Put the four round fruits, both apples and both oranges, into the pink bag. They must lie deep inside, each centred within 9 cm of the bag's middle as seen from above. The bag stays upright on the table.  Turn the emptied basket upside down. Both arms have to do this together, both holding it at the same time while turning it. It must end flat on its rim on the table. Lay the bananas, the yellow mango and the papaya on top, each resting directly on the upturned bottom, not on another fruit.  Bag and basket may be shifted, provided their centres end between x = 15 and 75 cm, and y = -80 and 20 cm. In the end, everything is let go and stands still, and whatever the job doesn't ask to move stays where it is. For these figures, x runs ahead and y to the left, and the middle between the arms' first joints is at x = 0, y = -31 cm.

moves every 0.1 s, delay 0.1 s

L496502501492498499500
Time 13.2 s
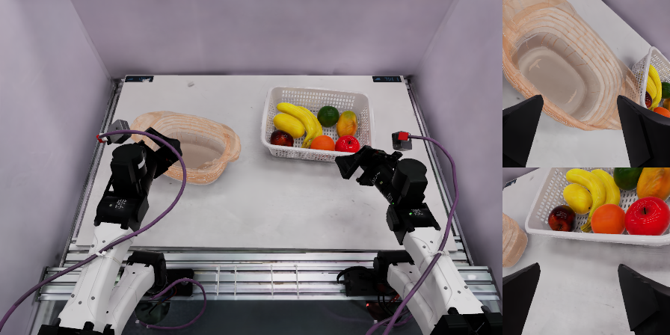C558 R560691376467523592585549518084 L437678378497532595580443522084

L492505503485496497500
L488505504478494496500
L486498505478493495500
L488496502478493494493
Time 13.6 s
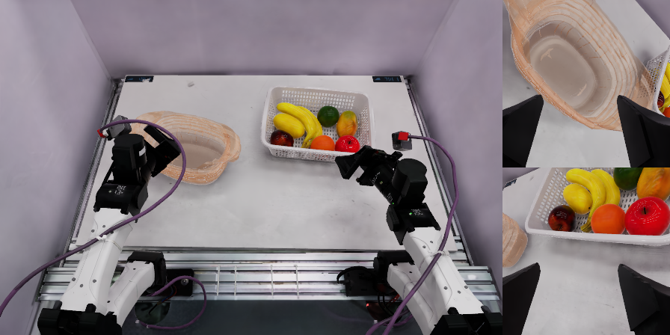C558 R560691376467523592585549518084 L434683380493548588578448535084

L489499499477493493493
L489499498477492493488
L489500498476492493492
L489502497476491493488
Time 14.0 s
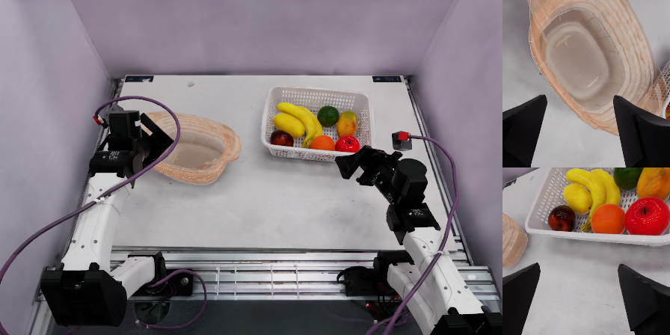C558 R560691376467523592585549518084 L430684382489568573572455553074

L489502496476491493493
L489503495476490493492
L489503494476489492500
L489504494476488492500
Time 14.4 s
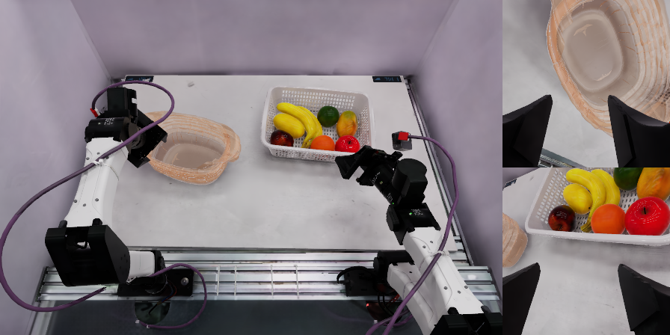C558 R560691376467523592585549518084 L426687384488584553564466569063

L490504493477487493500
L493500492483490495500
L496500492488492496500
L497499492491494496500
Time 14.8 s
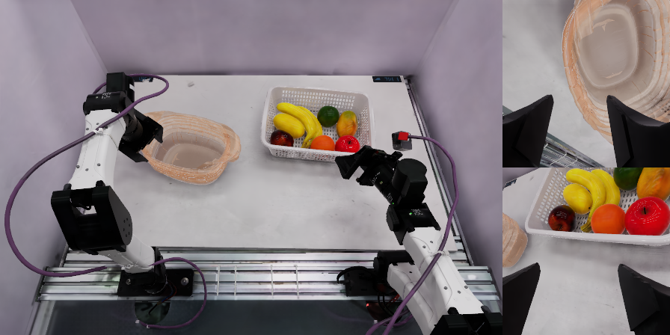C558 R560691376467523592585549518084 L424691385488594532555479581062

L496499495493494497500
L496500498493494497500
L496501499494494497500
L496499499495495498500
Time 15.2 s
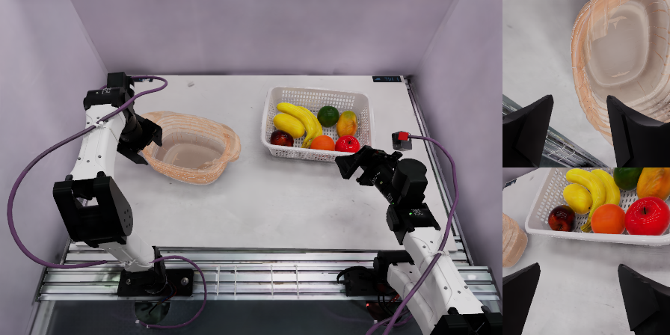C558 R560691376467523592585549518084 L423693383489596524551485585062

L497496499497496498500
L498493499498497499500
L498492499
L498492499
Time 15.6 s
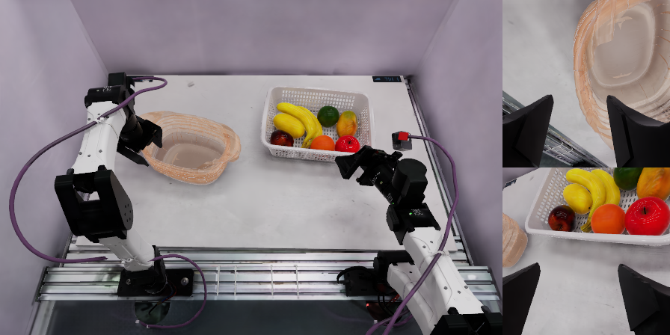C558 R560691376467523592585549518084 L423695384490597520548487587062

L498492499
L498493499
L499496499
hold
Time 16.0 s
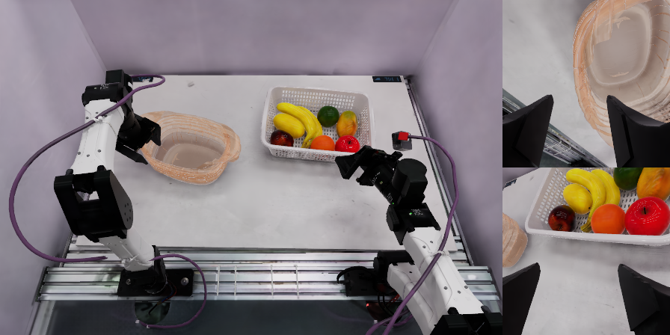C558 R560691376467523592585549518084 L422693384490597520547487587062

hold
hold
hold
hold
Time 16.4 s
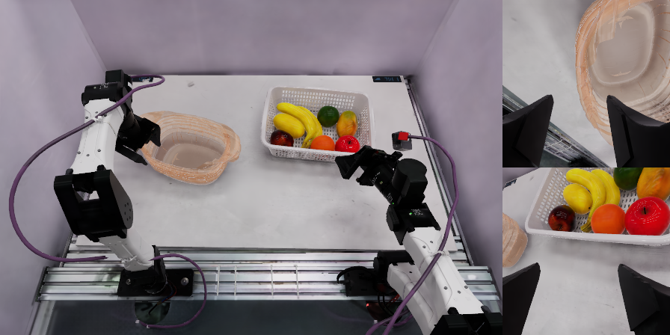C558 R560691376467523592585549518084 L422693383490598519547488588062

hold
L501511501501498500500
L502521501501497500500
L502529501501497500500
L503533502
L503527505503499500500
L502523507504500501500
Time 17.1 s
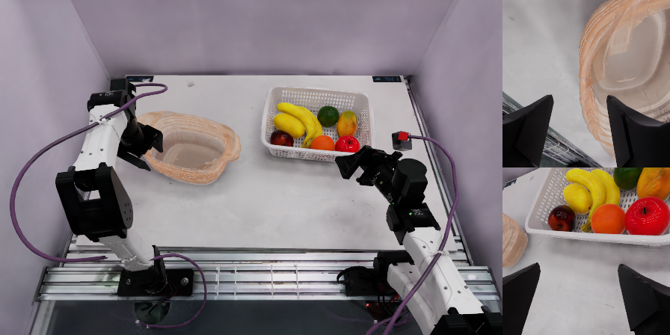C558 R560691376467523592585549518084 L423700382491598516544489589062

L502516506504500501500
L503515505503500501500
L503515503
L503515501
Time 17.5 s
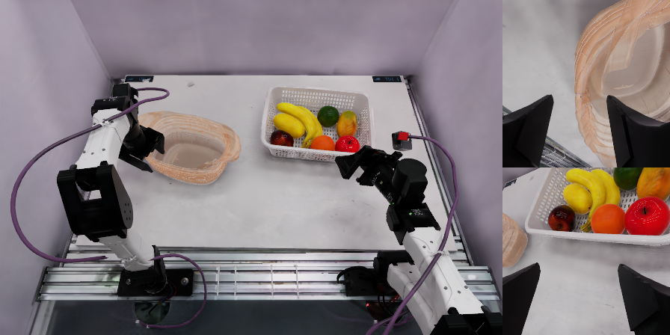C558 R560691376467523592585549518084 L422704384490598519543487590062

L502515500
L502515501
L503514500
L503510499
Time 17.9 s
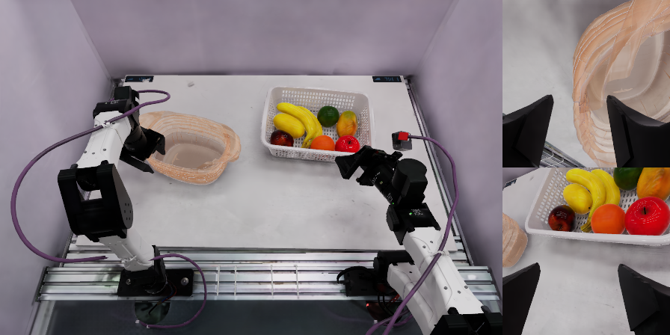C558 R560691376467523592585549518084 L422707385490598520542486590062

L502505498
L502504498
L502504498
L503504498
L503504498
L502504498
L502504498
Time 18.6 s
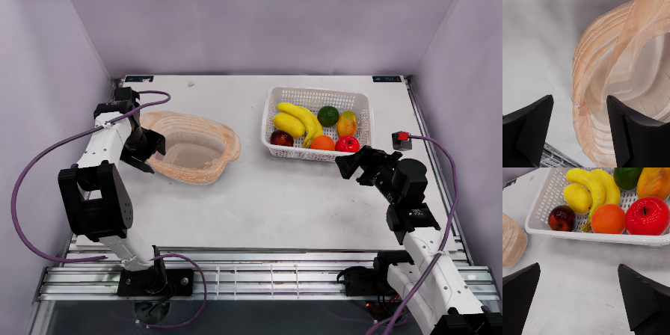C558 R560691376467523592585549518084 L423707385490598520542486590062

L501503498
hold
hold
hold
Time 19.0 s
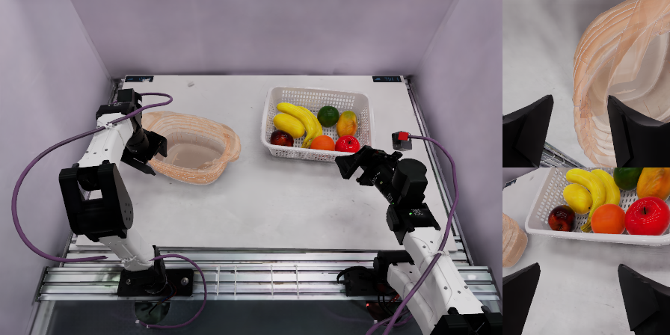C558 R560691376467523592585549518084 L423708384490598519543487589062

hold
L499499500500500500460
L500499500500500500460
L500499500500500500460
